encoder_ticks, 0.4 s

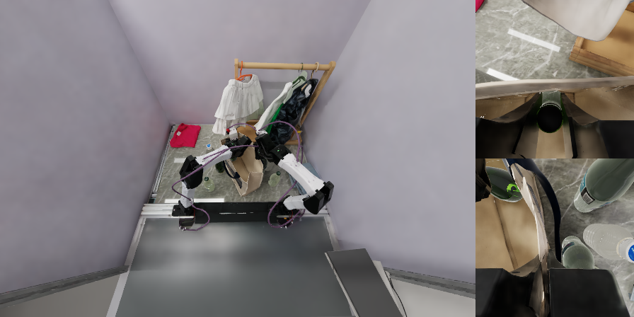R joints 36 77 76 -50 14 21, 287 -128 230, 65 18 -73, 21 -98 -6, 6. L joints -49 114 97 -40 -55 -54, 398 33 170, 82 30 -49, 37 -93 4, 26. Camera -171 11 957, 51 -2 -86, -1 -100 2
2460,2922,2915,1482,2213,2282,6,1489,3344,3149,1589,1426,1429,26

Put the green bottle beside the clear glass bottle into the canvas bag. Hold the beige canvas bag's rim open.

2460,2922,2915,1482,2213,2282,0,1495,3337,3130,1527,1384,1414,0
